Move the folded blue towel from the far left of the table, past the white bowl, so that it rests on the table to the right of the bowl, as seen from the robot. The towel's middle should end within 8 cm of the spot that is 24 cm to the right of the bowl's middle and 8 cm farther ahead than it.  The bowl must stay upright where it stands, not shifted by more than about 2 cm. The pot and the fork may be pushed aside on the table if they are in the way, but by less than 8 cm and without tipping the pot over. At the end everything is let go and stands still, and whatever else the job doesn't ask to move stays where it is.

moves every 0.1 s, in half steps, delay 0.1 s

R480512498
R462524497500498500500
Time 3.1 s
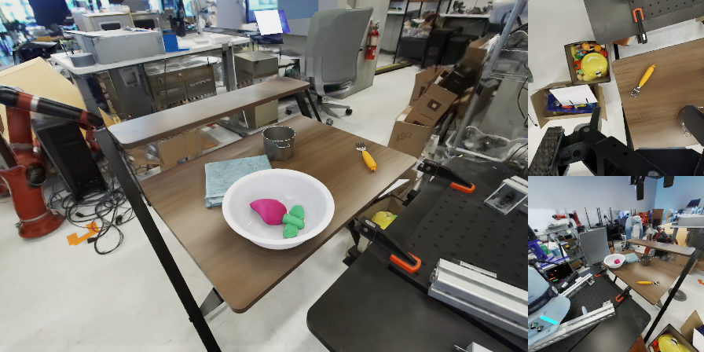C536 R592489389508600502411508454087e631411277

R430544496500496502495
R406558496500496502495
R376576494500496504493
R356588492498496504500
R346596493498496506493
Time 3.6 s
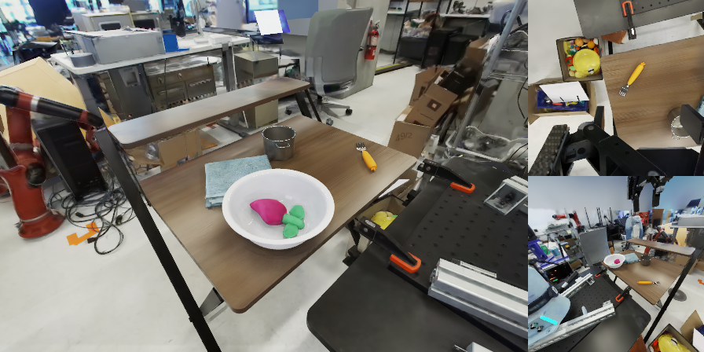C536 R576499388507600503414508449078e627411283

R342598493498496506500
R344600495498496506493
R344596497498496506500
R339592501498496506492
R337590503498496506500
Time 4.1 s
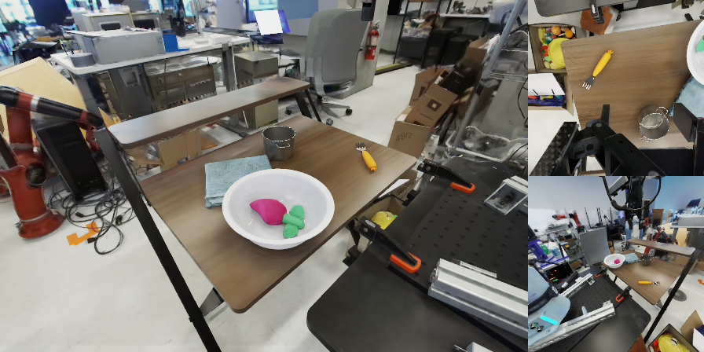C536 R548518385505600502418505444069e615413295

R335592505498496506493
R333594504496496506500
R335598505496496506493
R335602505496496504495
R339608507496496504493
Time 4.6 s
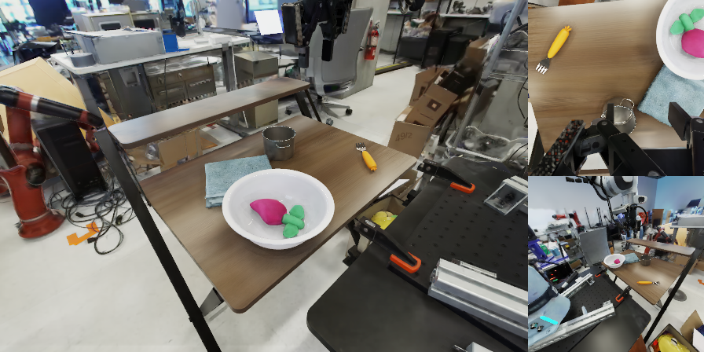C536 R520536382503600501421503439057e599420309

R343614507498496504500
R351626510498496504494
R359634512500496504500
R378632516
R394628517
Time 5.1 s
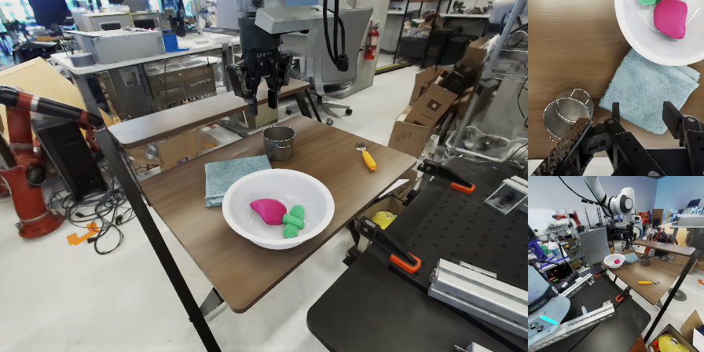C536 R495559380501600499424500435050e581435320

R416610517
R432594519
R450566518
R464546519
R474522518
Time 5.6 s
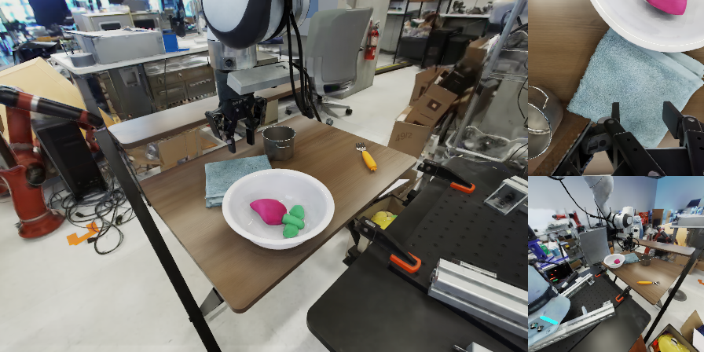C536 R485577380500600498425499434050e571448326

R483506517
R487498513
R489496511
R491496509
R493498509
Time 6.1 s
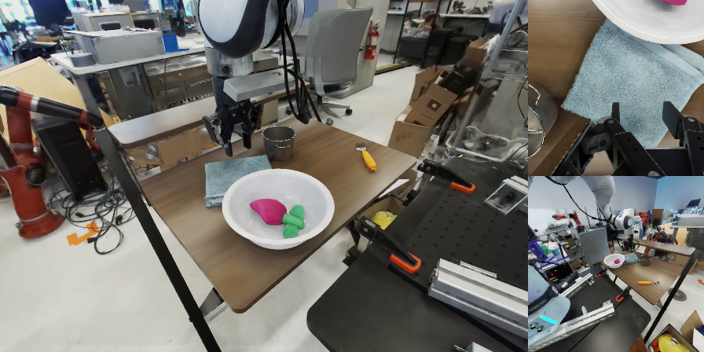C536 R484578381500600499424499435050e570451327

R493500507
R496502506
R500502504
hold
hold
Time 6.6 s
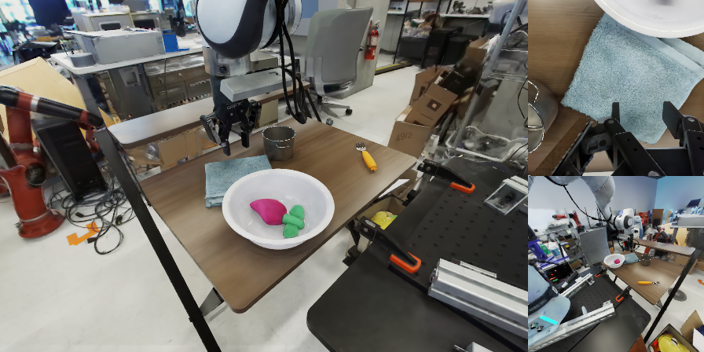C536 R483578382500600500424500436050e569451327

hold
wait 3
R500520494
R501542492
R499570492
R497590494
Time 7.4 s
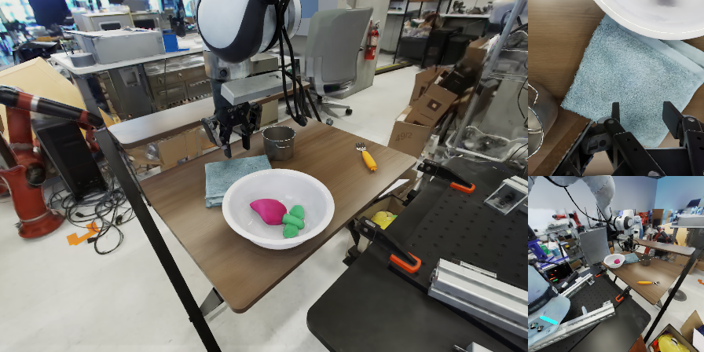C536 R484582381501600499424500435050e568454328

R494574498
R492566501
R490558505
R489544507
R491536507
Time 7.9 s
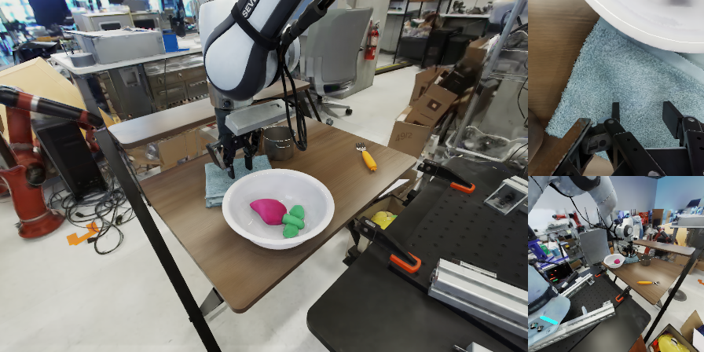C536 R484595380501600499424501435050e565460329

R503522510
R513512513
R537508519
R560508523
R586508523
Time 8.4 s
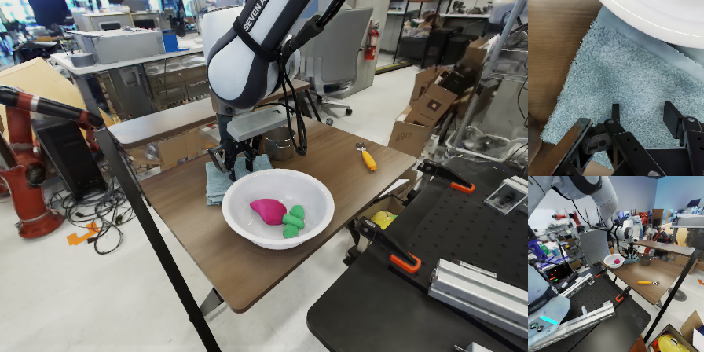C536 R485597383501600500423501436050e566461330

R609506521
R609506513496494500500
R616506506496494498500
R620504500496494498500
R607504493496494500500
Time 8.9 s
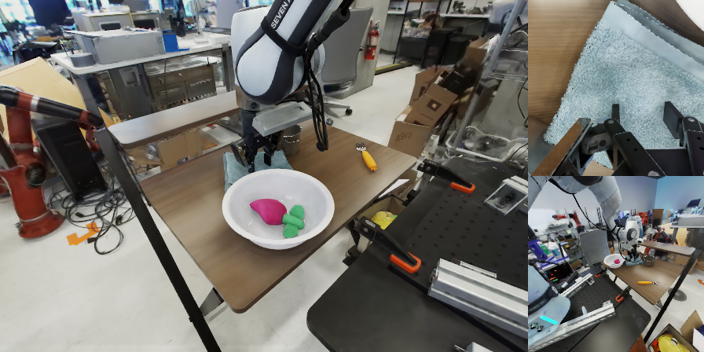C536 R499597389500600501422501437050e571457333

R613504489496494500500
R617504488498494500500
R608504485
R614502483
R620502482496496500500
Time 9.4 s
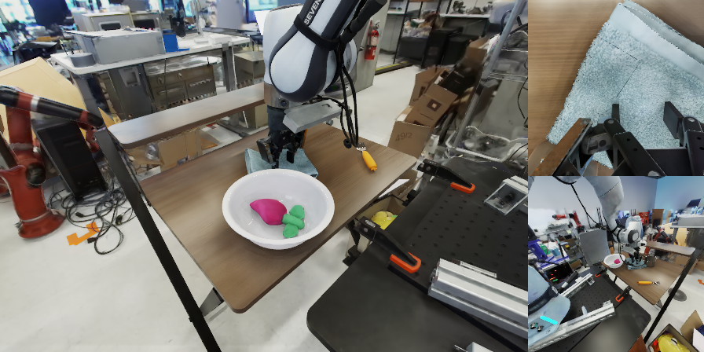C536 R514597391500600501423501437050e577451335

R610502479496496500500
R614502477496496500500
R616502475496494500500
R598500474498494500500
R596500474498494500500
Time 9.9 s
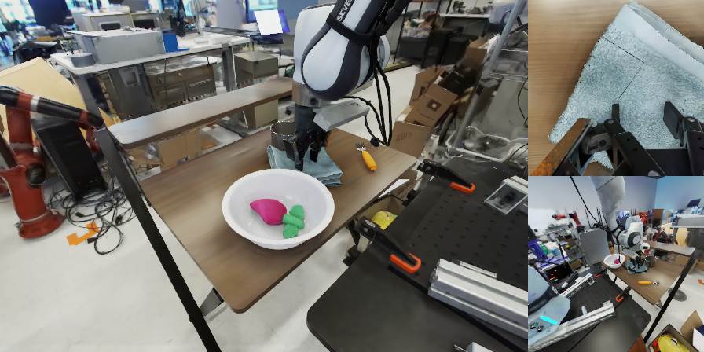C536 R529597392500600500422500437050e583446336

R593500471
R581500471498494500500
R571500472
R552484474
R538468475
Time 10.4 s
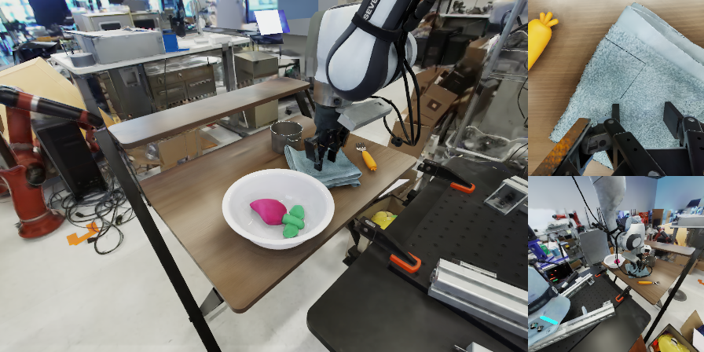C536 R539597391501600501423501437050e587442336

R530434478
R524402480
R520370480498496500537
R518350477496496502537
R518360473496496502534
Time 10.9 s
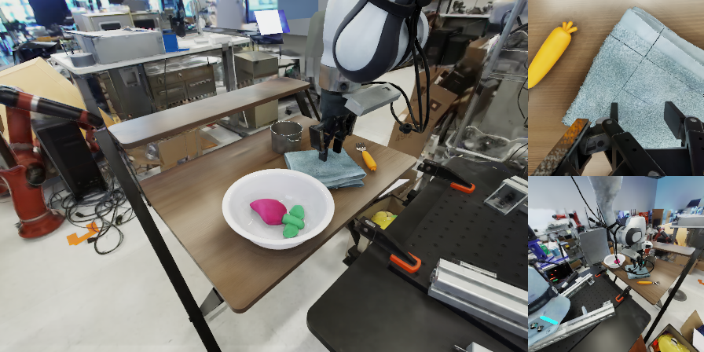C536 R541585392501600502423502436061e591436331

R519382469496496502525
R521424468494496502516
R519460467494496503507
R517482469494496503500
R514492473494496503500
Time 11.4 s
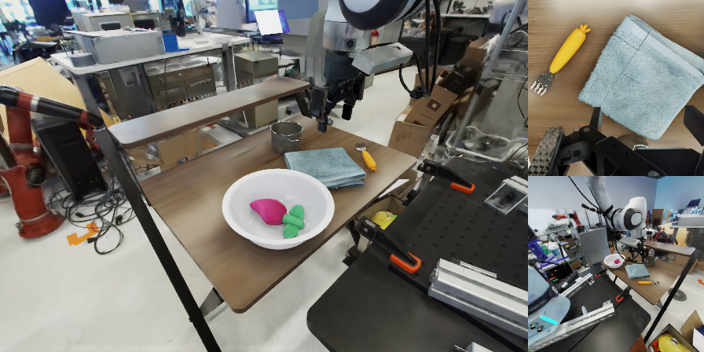C536 R542571391502600502423503436087e597427324

R512492475494496503500
R508490477496498504500
R507488483
R507488487
R505490492
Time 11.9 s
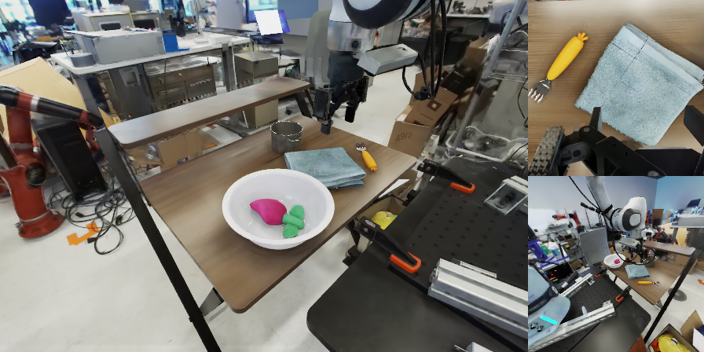C536 R543571389501600500424500435087e598426323

R502496496
hold
R498504502
R498504504
R498504504
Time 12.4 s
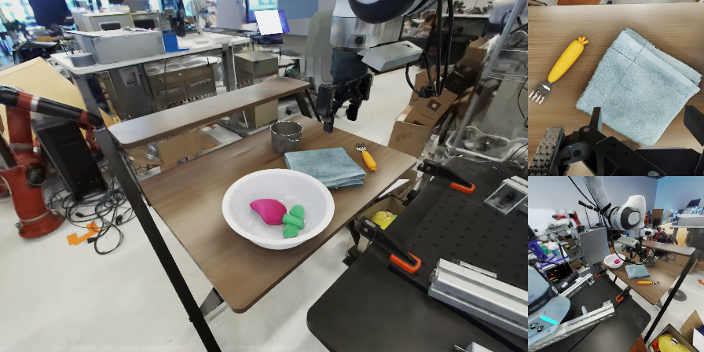C536 R543570388500600500424500435087e599425322

R498504504
R498504504
R498504504
R498504504
R498504504
R498504504
R498504504
R498504504
R498504504
R496502504
R496502504
R498502504
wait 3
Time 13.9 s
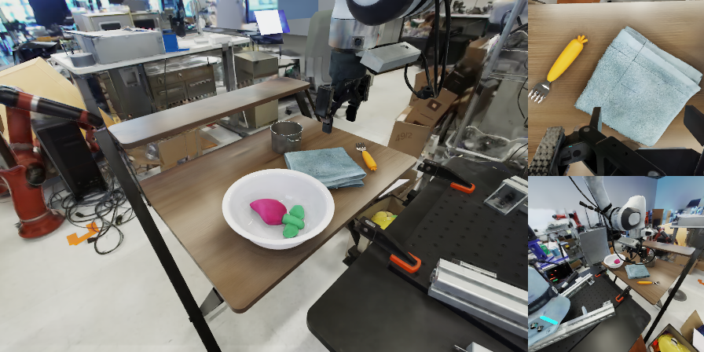C536 R543570388500600500424500435087e598426322

done
